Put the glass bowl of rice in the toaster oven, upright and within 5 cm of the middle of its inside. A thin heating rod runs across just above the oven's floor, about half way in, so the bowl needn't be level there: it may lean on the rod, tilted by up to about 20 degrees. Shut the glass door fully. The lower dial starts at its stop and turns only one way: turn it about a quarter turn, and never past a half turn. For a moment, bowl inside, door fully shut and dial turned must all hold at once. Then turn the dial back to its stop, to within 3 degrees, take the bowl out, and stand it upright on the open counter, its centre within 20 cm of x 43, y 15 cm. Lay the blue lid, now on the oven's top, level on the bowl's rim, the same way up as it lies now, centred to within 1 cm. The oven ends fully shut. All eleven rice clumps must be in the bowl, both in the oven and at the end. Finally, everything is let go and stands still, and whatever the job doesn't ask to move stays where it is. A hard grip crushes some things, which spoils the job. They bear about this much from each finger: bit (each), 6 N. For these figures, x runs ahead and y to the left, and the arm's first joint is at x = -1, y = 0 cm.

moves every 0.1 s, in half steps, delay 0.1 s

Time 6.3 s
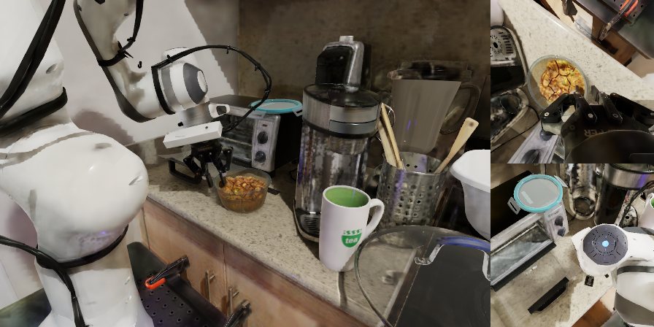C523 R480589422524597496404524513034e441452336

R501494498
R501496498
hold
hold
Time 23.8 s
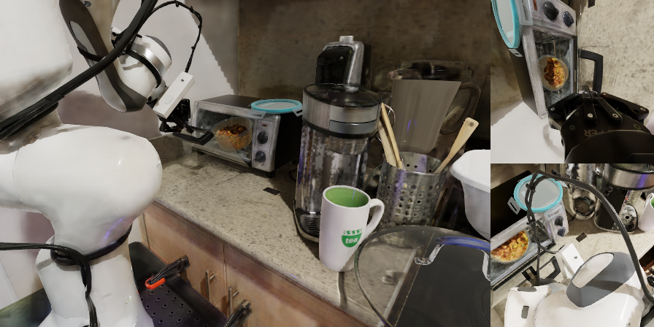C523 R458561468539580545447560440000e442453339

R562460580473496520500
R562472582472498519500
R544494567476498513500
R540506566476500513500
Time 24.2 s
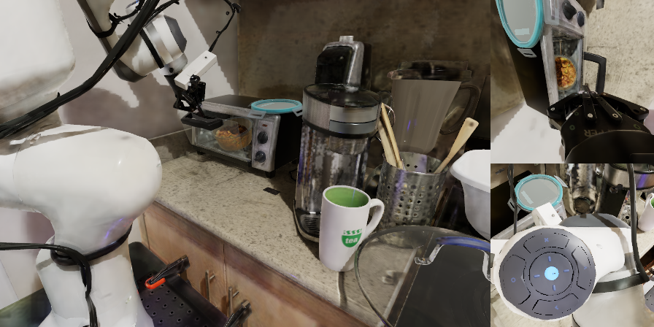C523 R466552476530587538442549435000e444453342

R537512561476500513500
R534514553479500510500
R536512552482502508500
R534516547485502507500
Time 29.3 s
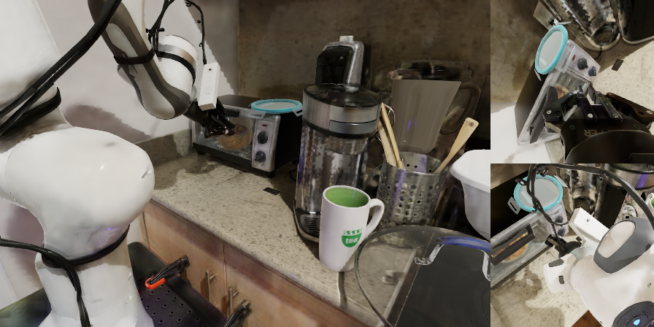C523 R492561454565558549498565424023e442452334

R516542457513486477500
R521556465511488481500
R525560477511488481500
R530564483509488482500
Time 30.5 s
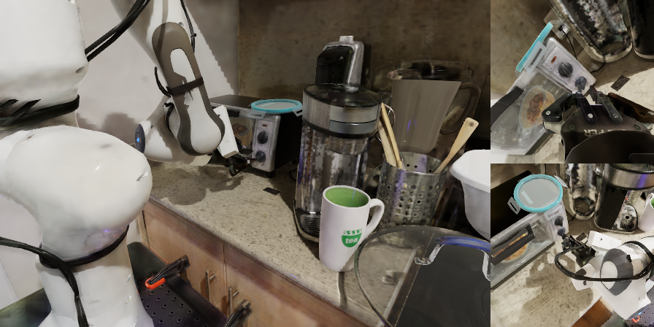C523 R506579450571535561526567431026e451456351

R503520497504494501500
R503520497504496501500
R499514496503496503500
R497510497504496506500
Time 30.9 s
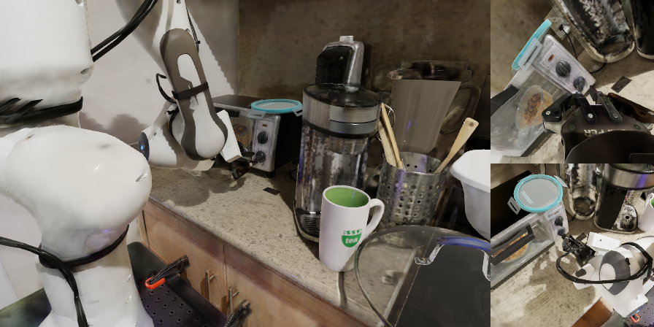C523 R507581451571533562528567431026e453457354

R495506496504496506500
R494502493504496506500
R492502493504498506500
R493502491504498506500
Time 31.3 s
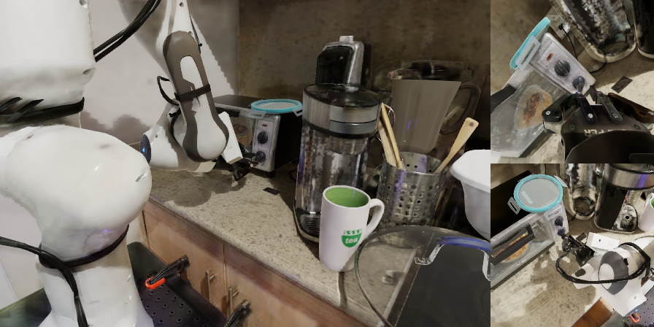C523 R508582451571533562529567432026e454457355

R493502491502498505500
R493502489
R493502489
R493500491
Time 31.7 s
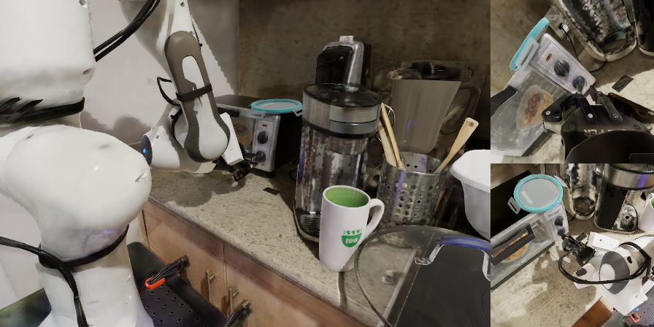C523 R508583451570533563528569433026e454457355

R494496493
R495494496
R496492499
R498492499
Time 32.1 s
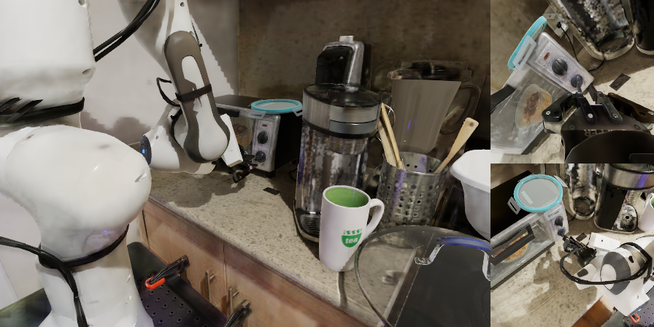C523 R507583450570534563527569433026e453457354

R497494501
hold
hold
hold
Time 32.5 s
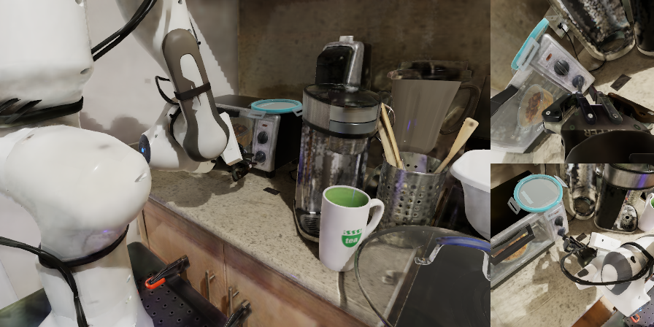C523 R507582450570534563528569433026e453457354

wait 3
R509502510
R515502516
R520502522
R518502526
R519506528
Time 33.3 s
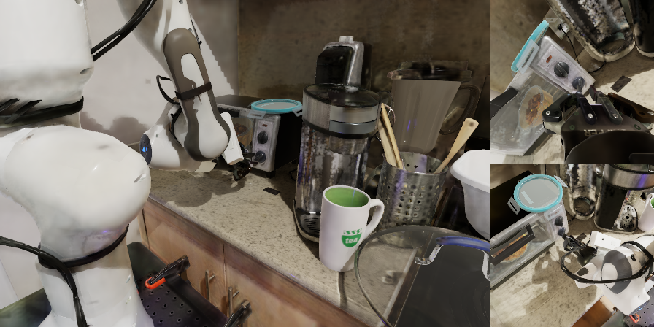C523 R508581451570533563527569433026e453457354

R519510530
R519514530
R519516528
R519516528
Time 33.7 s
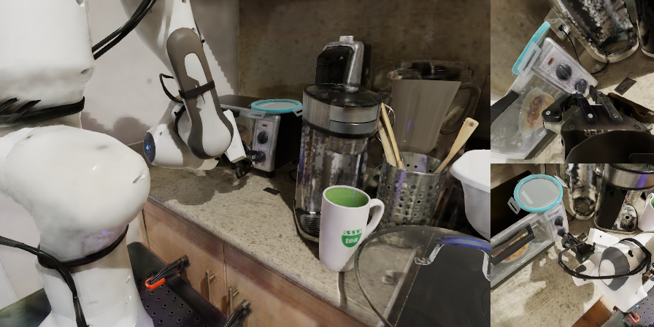C523 R510581453570533563527570434026e454457354

R516516525
R514514520
R511514517
R509512516
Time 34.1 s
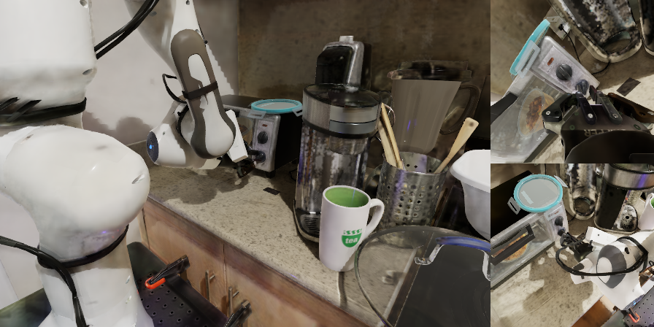C523 R511581454570533563527570434026e455457355

R510512514
R510512514
R509512512
R507510511
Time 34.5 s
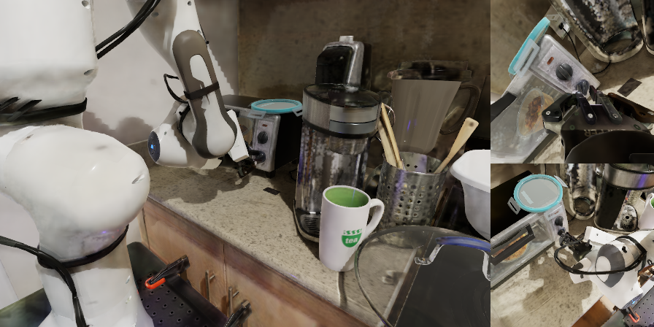C523 R511582455570533563527569433026e455458356

R500500500
hold
hold
hold
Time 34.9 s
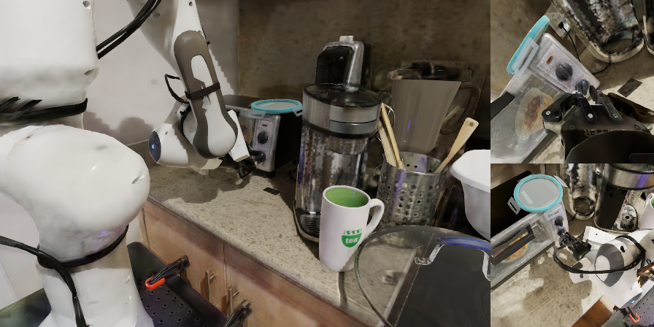C523 R511582455570534563528569433026e456458356

hold
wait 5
R502500501502500501474
R503500503502500501474
R504500501502502501477
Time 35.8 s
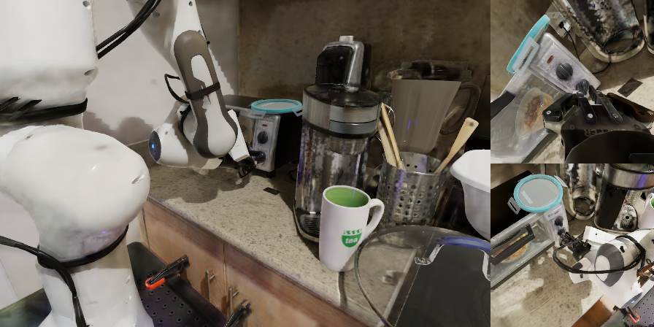C523 R511582455570534563528569433014e456458356

R502496501502502501487
R499496502533516527489
R499496502563532555489
R499496502589544577489
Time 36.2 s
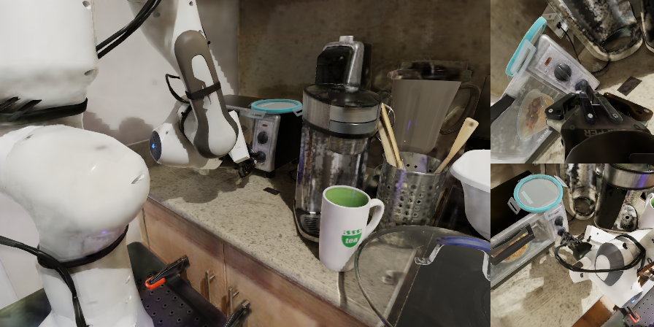C523 R511582454570534563516578439012e456458356

R499494502600550588490
R499494502605552592490
R499494502607552592490
R501492503607554592490
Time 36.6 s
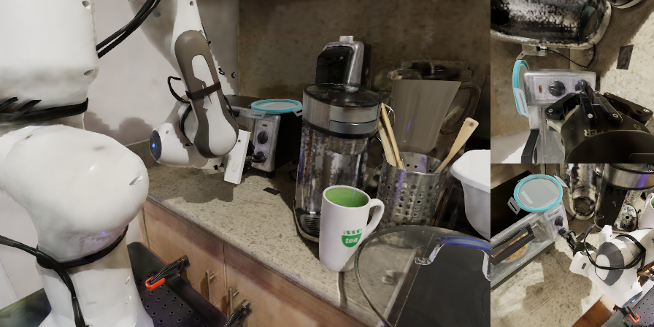C523 R511583454570535562466593486012e456458356

R501492503609554593490
R503492503578538565490
R503490503548522539490
R505490504524512517490
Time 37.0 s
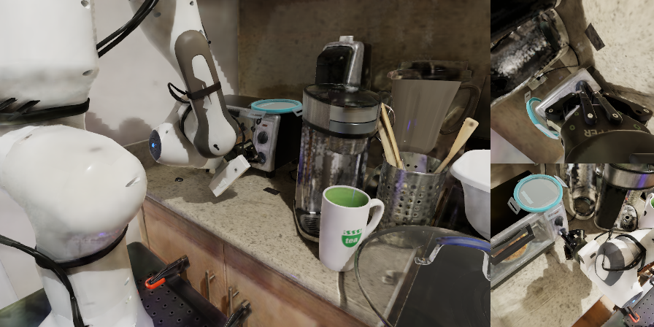C523 R510583454570536562436571531011e456458356

R505490504514506507490
R505490504509504503490
R505490504508504501490
R505490504506502500490
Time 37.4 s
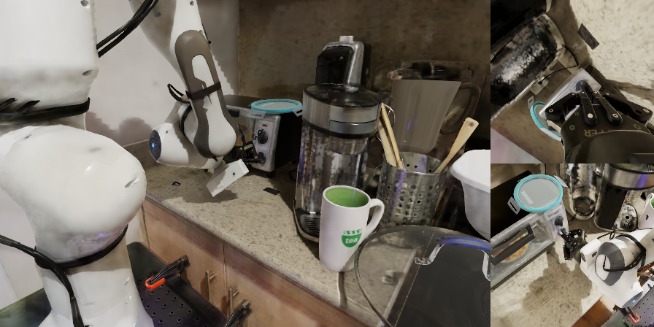C523 R510583455569536562434567535011e456458356

R505490504
R505490504
R505490504
R505490504
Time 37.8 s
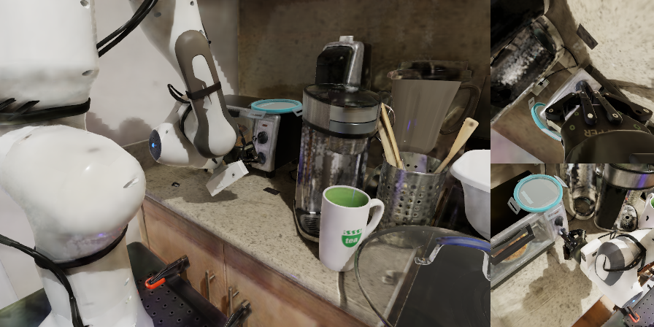C523 R510583455569536562434566536011e456458356

R505490504
R505490504
R505490504474486471490
R505490504449472447490
R505490504427462426490
R503490503415456418490
R503490503410454414490
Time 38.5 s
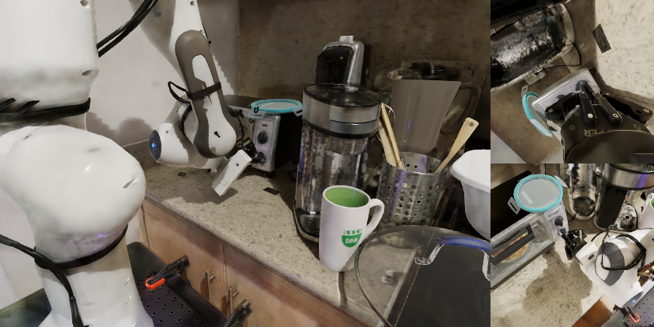C523 R511583454570536562452587504012e456458356

R503492503409454411490
R503492503409454411490
R501492504407452411490
R501492504407452411490
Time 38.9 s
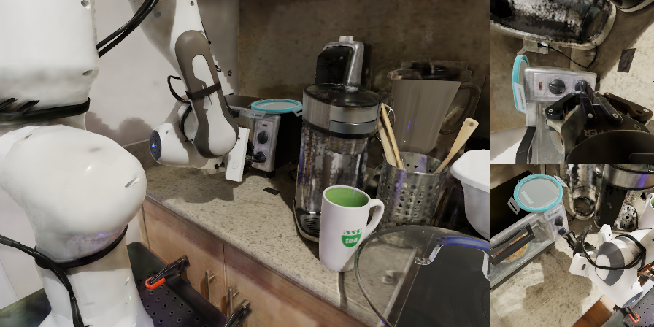C523 R511582454570535563496589455012e456458356

R501494504407454411490
R501494504434466435490
R501496504461480462490
R501496504482490480490
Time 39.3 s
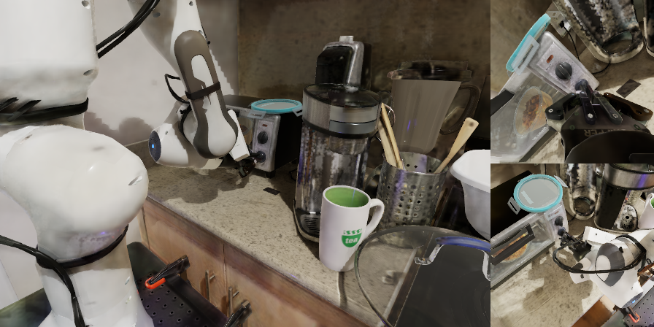C523 R511582454570534563533564430012e456458356

R501496504490494488490
R501496504490496488490
R501496504491496488490
R501496504491496488490
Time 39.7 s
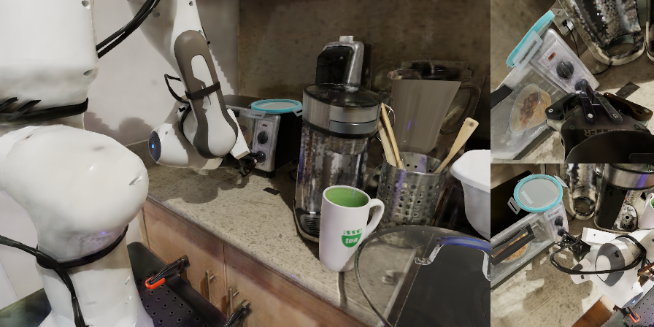C523 R511582454570534563533563430012e456458356

R501496504491496488490
R501496504493496491490
R501496504493496491490
R501496504493496491490
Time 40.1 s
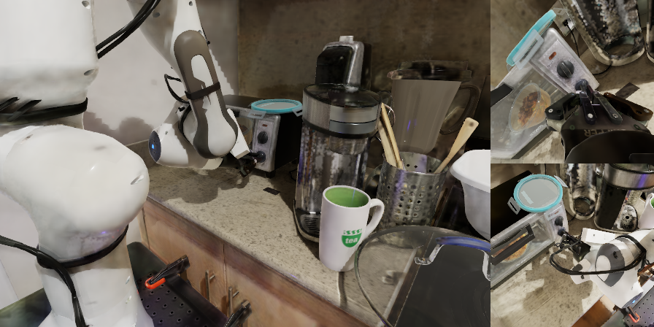C523 R511582454570534563534562429012e456458356

R501496504495496492490
R501496504495498492490
R496494499495498492514
R491490495495498492513
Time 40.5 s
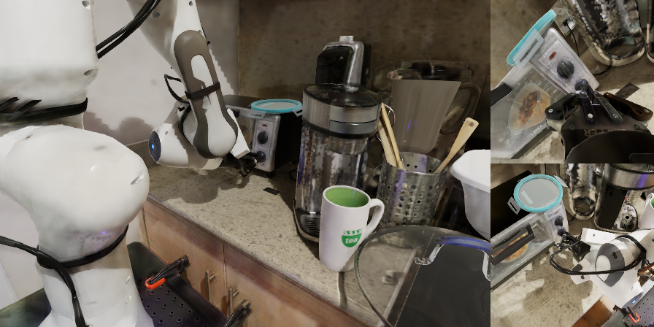C523 R511582454570534563535561429012e455458356

R471480479494498493513
R448474462496500501505
R432456460495508515500
R418446455493514530500
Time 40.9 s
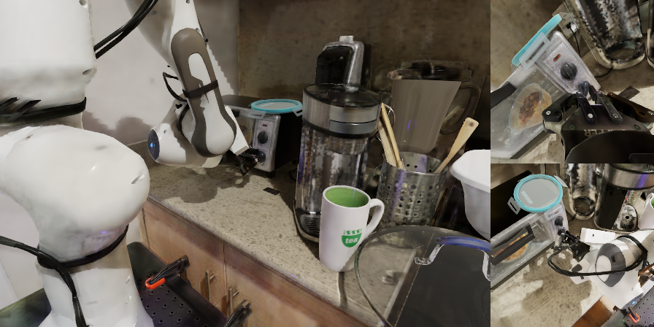C523 R510579453571534562535559427025e453456352

R413430464492518540500
R414422467492520544500
R415424471494520547500
R417428476494520547500
